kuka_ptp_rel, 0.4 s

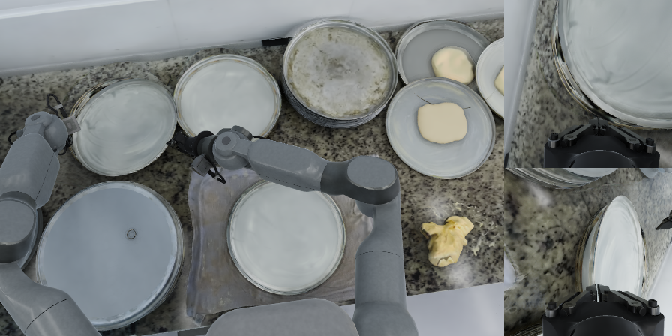R joints 11 72 -71 70 -10 -2 -24, 626 167 92, 41 60 -68, 39 56 73, 5. L joints 151 54 -74 -44 -42 15 29, 717 476 75, 46 15 -87, -83 -27 -49, 0. Camera 110 -14 1284, 32 -4 -95, -13 -99 0

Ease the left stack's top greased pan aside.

R: PTP_REL {A1 0.39, A2 -1.71, A3 -0.53, A4 2.47, A5 -0.02, A6 -1.08, A7 -0.87}
R: GRIP(0.0)
